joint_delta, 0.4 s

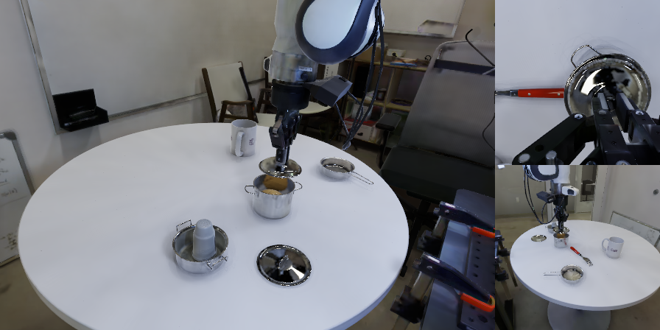R joints -6 16 8 -134 -5 151 -4, 516 24 133, 0 1 -100, -17 99 1, 15. Camera 228 539 414, 53 -71 -46, -79 -61 5

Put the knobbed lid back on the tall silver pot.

R522534488520477509535486
